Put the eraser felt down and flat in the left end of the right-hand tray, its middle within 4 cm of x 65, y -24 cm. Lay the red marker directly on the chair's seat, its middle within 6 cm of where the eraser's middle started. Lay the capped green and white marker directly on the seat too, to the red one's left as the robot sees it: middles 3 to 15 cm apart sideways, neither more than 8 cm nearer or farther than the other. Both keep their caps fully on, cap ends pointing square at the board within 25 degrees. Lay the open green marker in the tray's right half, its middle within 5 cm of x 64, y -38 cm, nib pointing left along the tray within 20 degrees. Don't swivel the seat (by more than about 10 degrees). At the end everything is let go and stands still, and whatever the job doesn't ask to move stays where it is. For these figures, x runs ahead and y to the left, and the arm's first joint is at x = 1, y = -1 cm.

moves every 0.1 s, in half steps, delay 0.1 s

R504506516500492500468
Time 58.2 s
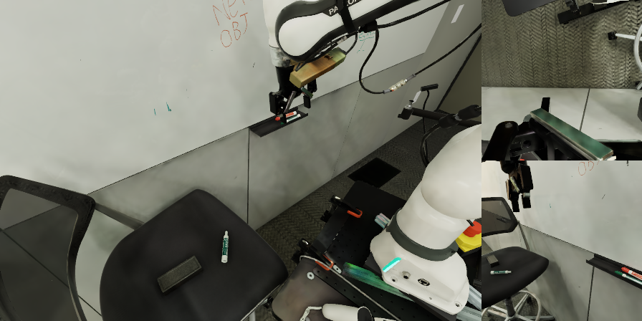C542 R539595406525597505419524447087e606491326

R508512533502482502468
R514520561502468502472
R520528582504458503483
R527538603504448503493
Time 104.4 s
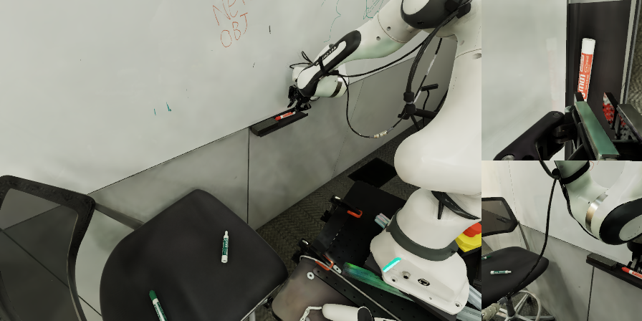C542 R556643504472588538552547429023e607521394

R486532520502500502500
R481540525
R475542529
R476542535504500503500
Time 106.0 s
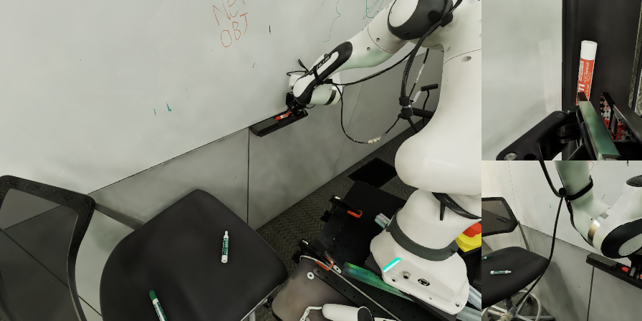C542 R554653507472588539552548430019e605529400

R490510513
R495506509
R499500504
hold
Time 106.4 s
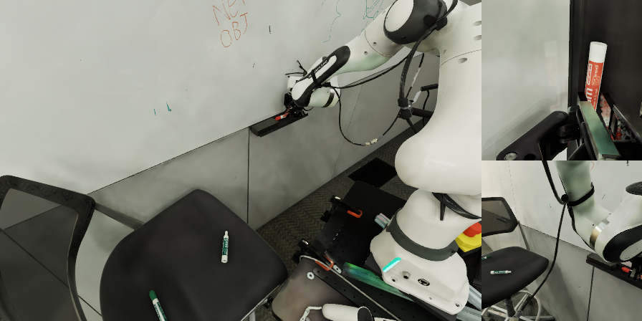C542 R552655509471587540551550430019e605531401

R502494498
R501496496
R501496494
R501498494
R501498494
R501498494
R501498494
R503498494
R503498494
R503498494
R503498494
R503498496
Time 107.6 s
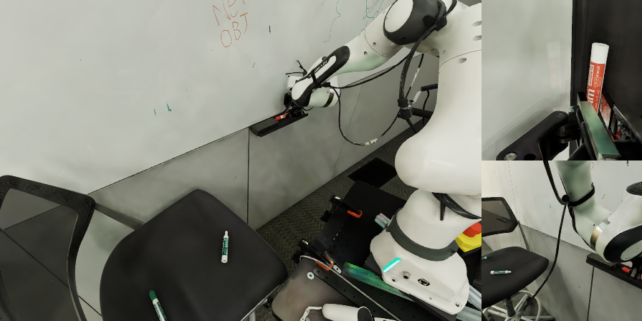C542 R552654509471587540551550430019e605531401

R503498496
hold
hold
hold
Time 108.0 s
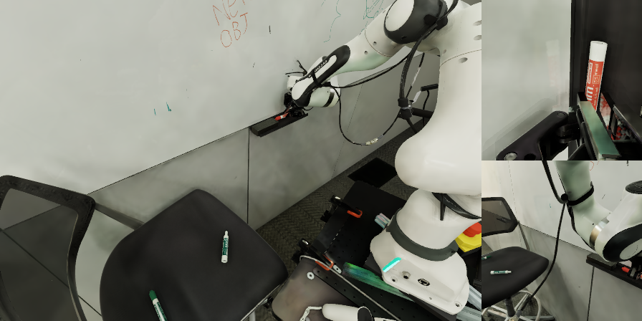C542 R552654508471587540551550430019e605531401

hold
R500504502
R498506502
R499510504
R497514504
R497520504
R495526505
R493528505
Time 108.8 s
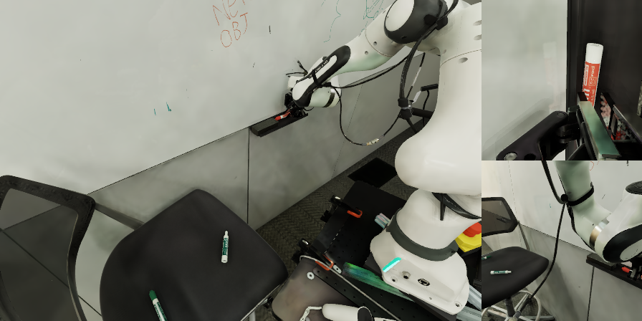C542 R553654508471587540552549430019e605531401

R493530507
R493530505
R495530505
R500530496
R505530489
R510528483
R513528478498500498500
R519528471494500497500
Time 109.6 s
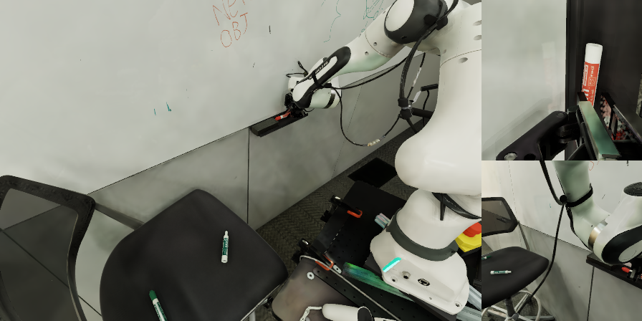C542 R553654508471586541551551431019e605530401

R522526467489500493500
R524526465485500492500
R524526463483500490500
R522526463478498487500
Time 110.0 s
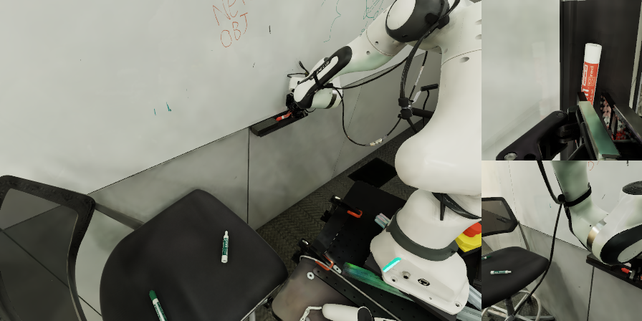C542 R555654506473587540552548429019e605529400

R520526463476498485500
R516524466476498485500
R514526468476498485500
R507526479480498488500
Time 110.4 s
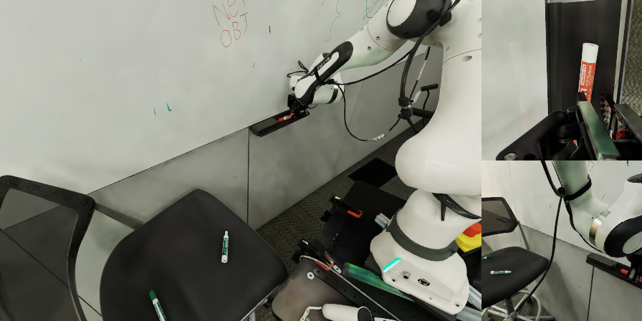C542 R557654503477592533554540426018e603526398

R504528485485498492500
R501528492489498493500
R498528496489498495500
R494528501492498497500
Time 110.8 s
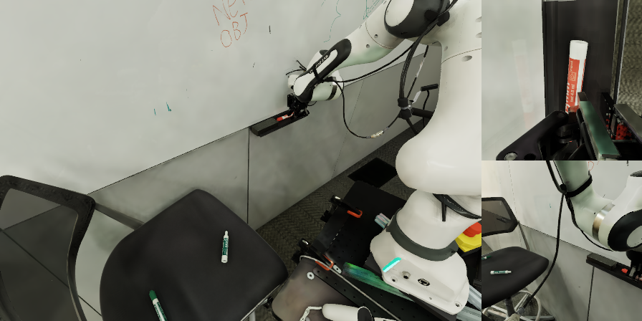C542 R557654503479593531555537425018e602526398

R494528501492498497500
R494528501494500497500
R494528501494500497500
R494528501494498499500
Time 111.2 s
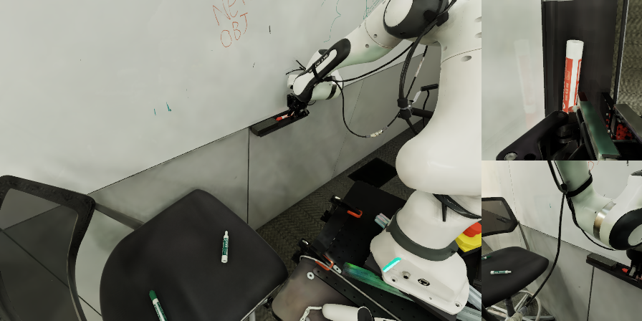C542 R557654503480593530555536425018e602526398

R496526500494498499500
R496526500494498499500
R496526500494498499500
R496524499
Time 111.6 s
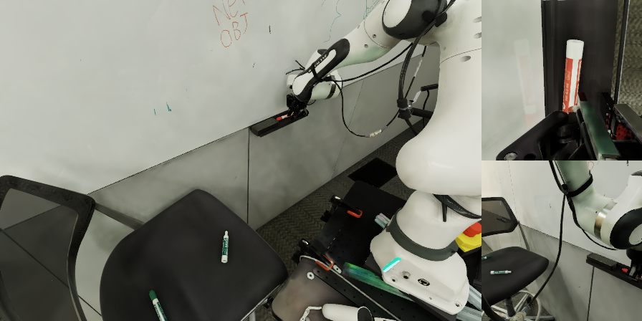C542 R557654503481594529555535424018e601527398

R498522498
R500520496
R501516496
R500500500500500500500
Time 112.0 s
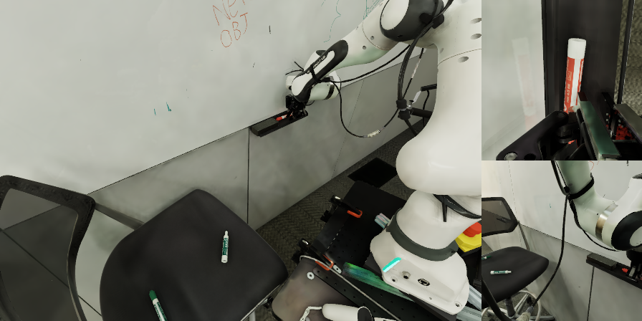C542 R556655504480594528555534424018e601528399

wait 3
R502490498
R502482498
R503468496
R505454493
R502454498502500502506
R500458504505502505506
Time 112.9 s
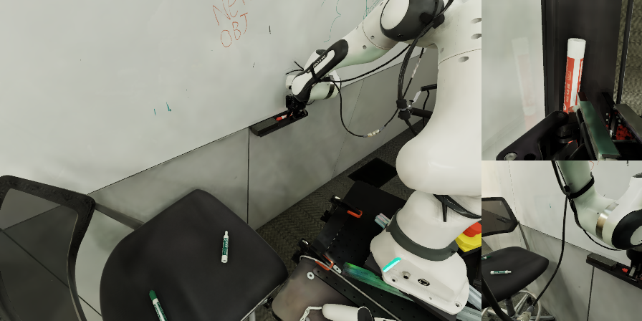C542 R556654504481594528556534424020e601527399

R495464509509502509500
R490470513512504513500
R484476520516504516500
R479480525518504518500
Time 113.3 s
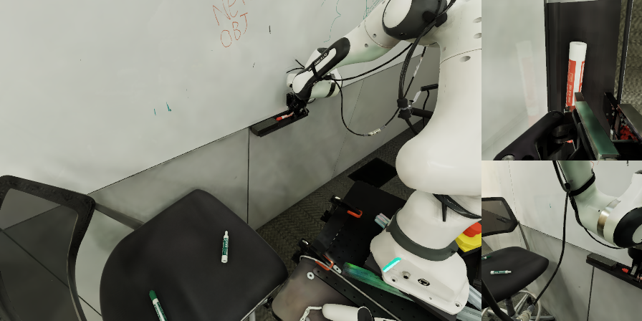C542 R557653504480593529554536424025e602527398

R481482523516502516500
R482488520514502512500
R485488522511502511500
R483488524513500510500
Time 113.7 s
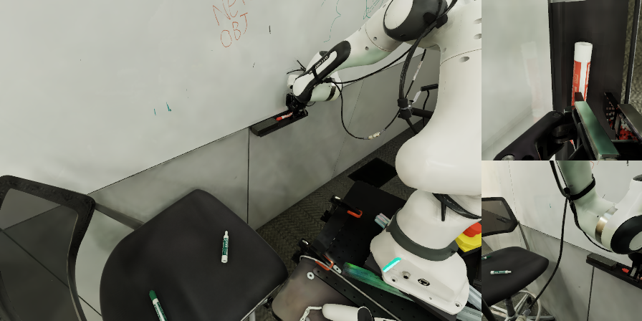C542 R556655505477592532552540424025e603529399

R485484522511500509500
R485490522511500509500
R485494522509500509500
R485494522509500509500
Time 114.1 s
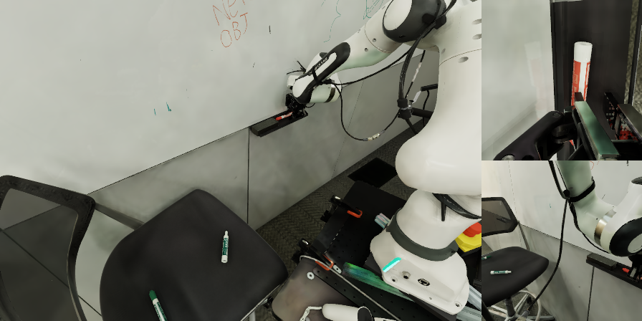C542 R555655506476591533551541425025e603529400

R486494520509500507500
R486494518509500507500
R488494518507500507500
R488494518507500507500
R488494518507500507500
R488494518507500507500
R488494516507500507500
R495488507507500507500
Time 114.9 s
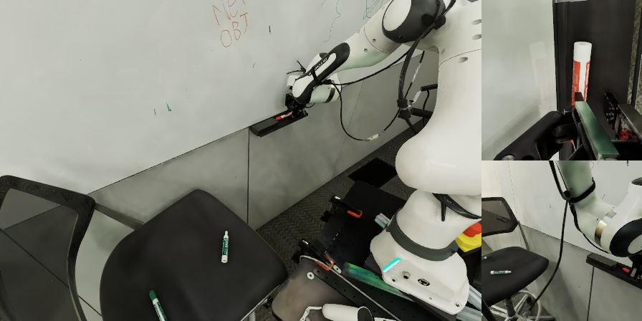C542 R555655507476591534551542425025e603530400

R501484496507500507500
R505470493507500505500
R507456491507498505500
R500460500509496505494
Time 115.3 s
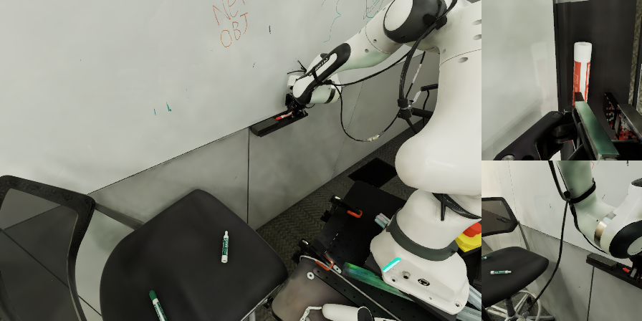C542 R555655507474590535550543425025e604530400

R493462509513494504494
R493466509512494502500
R489476509512494502500
R489482509510494503500
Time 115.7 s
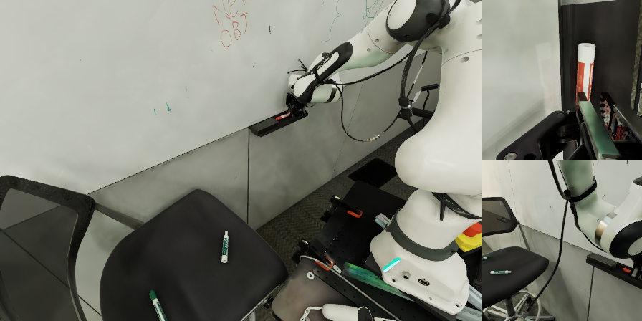C542 R555654508473589536551545426019e606530400

R487488512510496503500
R488490514510496503500
R488492516510496503500
R488494518510496503500
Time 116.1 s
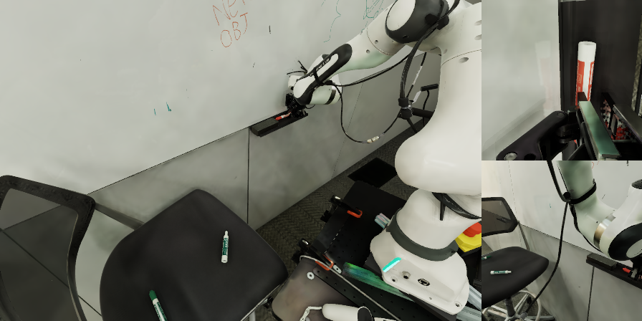C542 R554655508473589536551546427019e606531401

R488494518510496503500
R490494515508496501500
R490494513508496501500
R492492513506496501500
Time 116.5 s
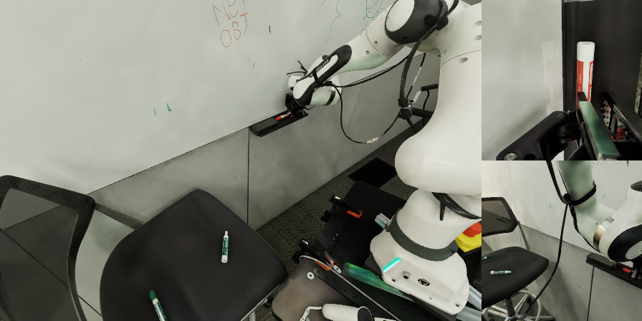C542 R554655508472588537551547428019e606531401

R492492513506496501500
R492492513506496501500
R491494511506498501500
R493494509
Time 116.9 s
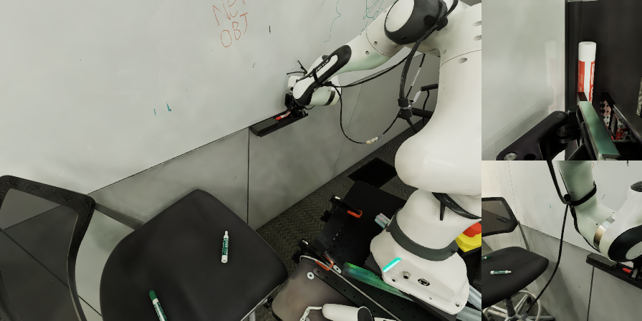C542 R554655509472588538552548429019e606532401

R495492507
R498492502
R498492502
R500494502
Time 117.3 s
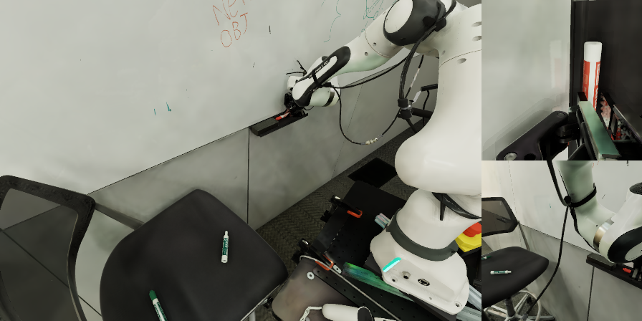C542 R553655510471587539552549430019e606532402

R500494500
R502496500
R502496498
R502496498
R502496498
R502498498
R502498498
R502498498
R502498498
R502498498
R502498498
R502498498
R502498498
R502498498
R501500496
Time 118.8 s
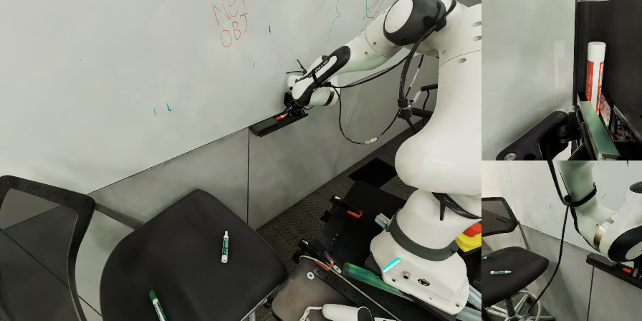C542 R553654510471587540552549430019e605532402

R501504496
R502508498
R500512498
R500516498
R500522498
R500528500
R500530500
R498532502
R500530502
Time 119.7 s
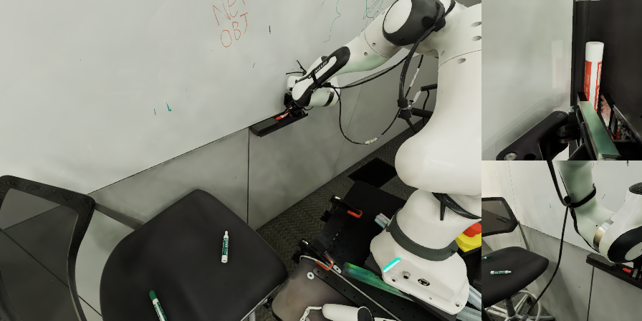C542 R553655510471587540552549430019e605532402

R500530500
R505530493
R508530487
R514528480
R519526475496500499500
R522526469492500497500
R526522465489500495500
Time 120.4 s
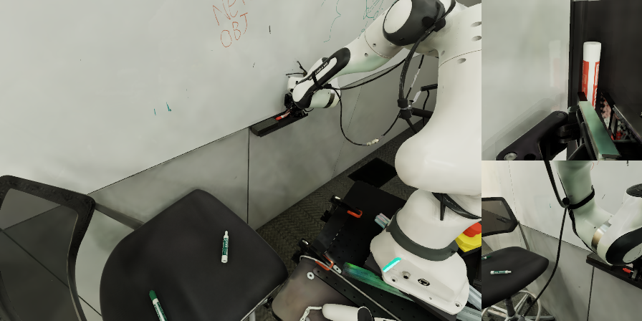C542 R553655509471587541552550431019e605532401

R529520460485502492500
R533520456483502490500
R533520456478502489500
R531518456476502487500
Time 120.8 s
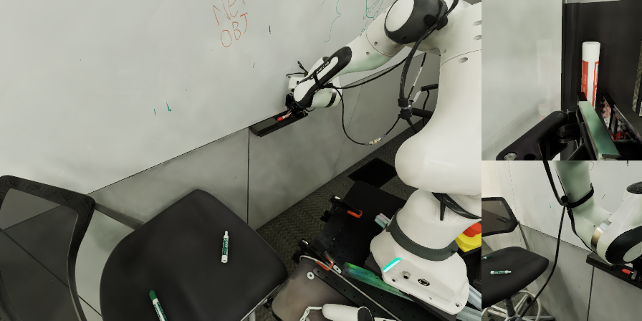C542 R556655507473589538553546429019e605530400

R527518456476500485500
R525518459476500485500
R516518468480500488500
R511520478485502492500
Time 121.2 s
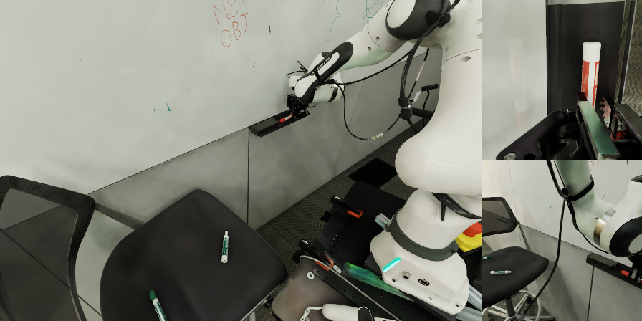C542 R558654504478592532555539426018e604528399

R506522487487502494500
R503522492489502495500
R501522496489500495500
R501520496492500497500
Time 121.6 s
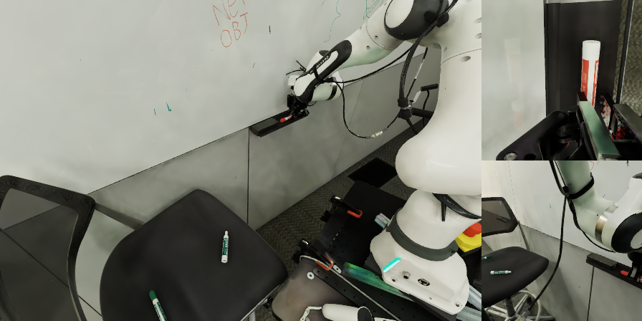C542 R557654504479593530556537425019e603527399

R501520496492500497500
R501522496492500497500
R501522496492500497500
R501522496494502497500
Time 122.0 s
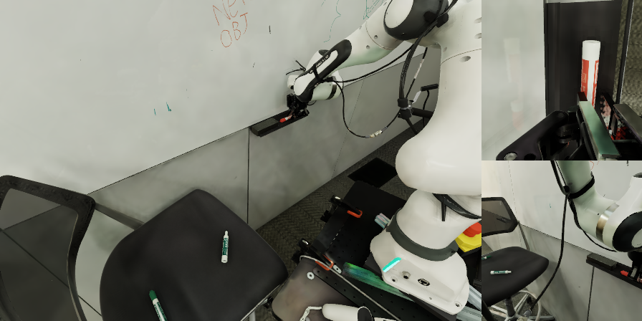C542 R557654504480593529556536425019e603527399

R501522496494502499500
R501520496494500499500
R501520496
R501520496
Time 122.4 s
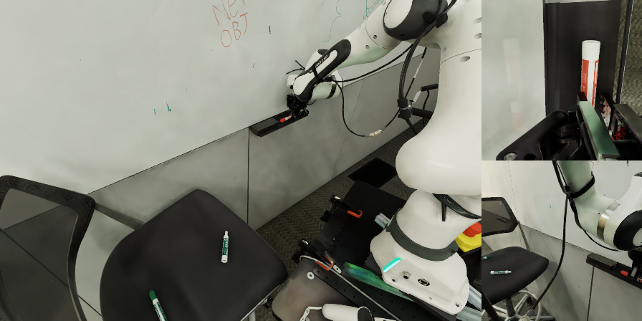C542 R557654504480594528556534425019e602527399

R501520496
R501520496
R501520496
R503506496
R503492496
R503490496
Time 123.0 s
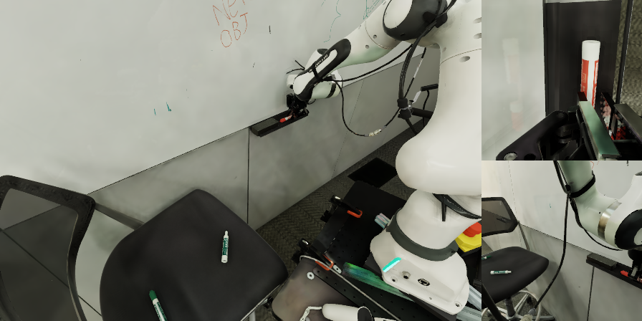C542 R557654504481594528556534424019e602527399

R503488496
R502492498498500500506
R498496502498500500506
R497500506
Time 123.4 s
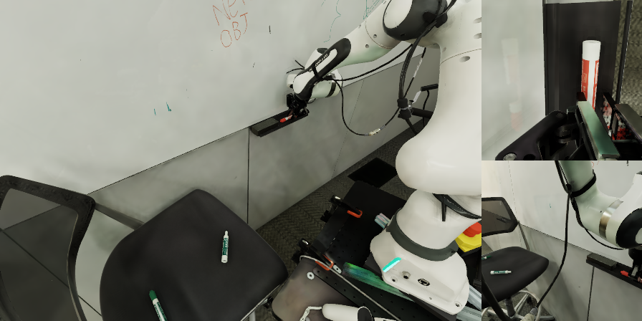C542 R557654504481594527556533424025e602527399

R497506506
R497506506
R497506506
R499504506
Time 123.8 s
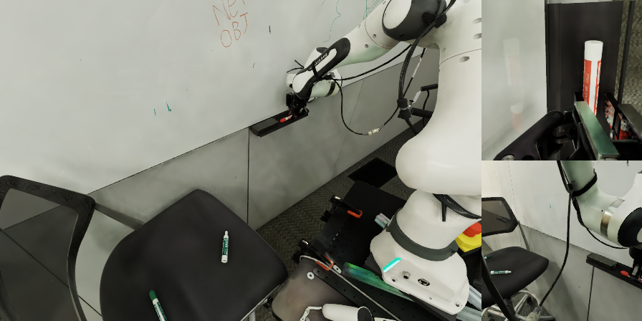C542 R557654505481595526556532424025e602528399

R499502504
R499500504
hold
hold
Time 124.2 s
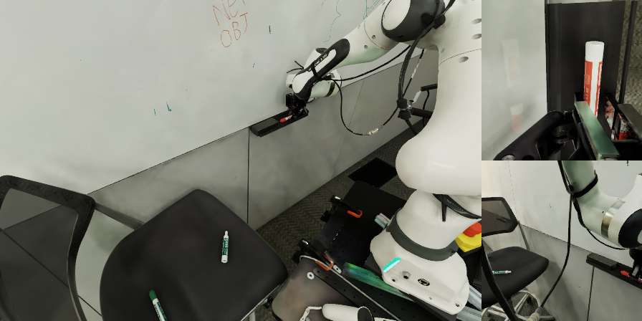C542 R557655505481595526556532424024e602529399

R498496502
R498496502
R498496502
R498496502
R498496502
R498496502
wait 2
R498502500
R500508500
R500512500
R500514500
R500512500
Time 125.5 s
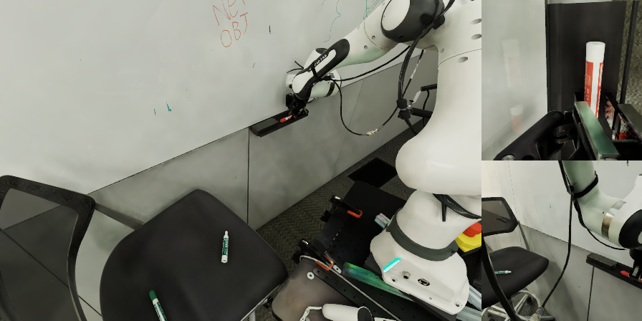C542 R557655505481595526556532424024e602529400

R500510502
R500512502502500502494
R500514502502500502494
R500514502502500502477
R500514502502500502481
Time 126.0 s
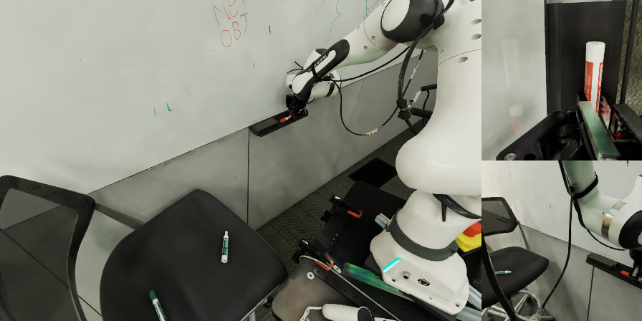C542 R557656505481595526556532424017e602529400

R500512500502500502483
R500512500502500502483
R500512500502500502483
R500512500
R500512500
R500512500
R500512500
R500512500
R502496500
R502480498
R503450496
R505420493
R498394472500504500490
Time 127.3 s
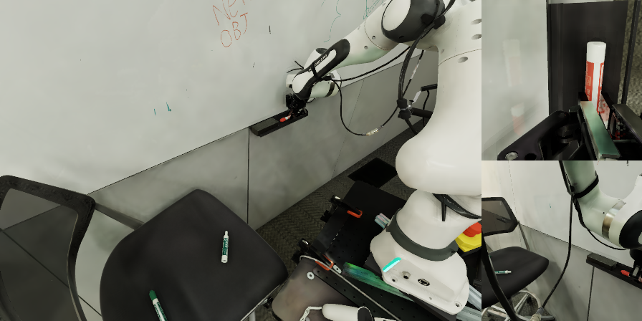C542 R557653506480594527556534424017e603527398

R495378446496506499490
R473404399490514497490
R456432356485522496490
R442462326481528496490
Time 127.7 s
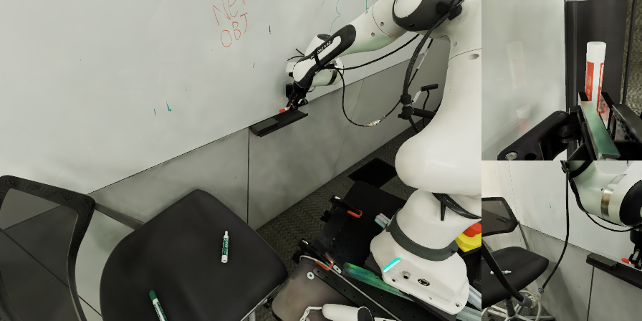C542 R552640501481594526551533421017e601519392

R436480313481530496490
R438486312483534496490
R445486319485536496490
R446486325487538496490
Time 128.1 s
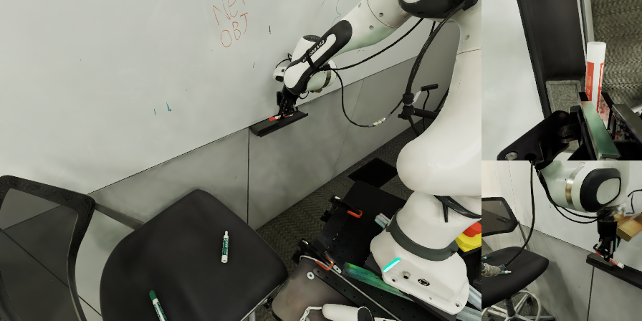C542 R538641476485597519539523411017e595511383

R447486331489540495490
R445490336494542497490
R444492340496542497490
R442496344498542498490
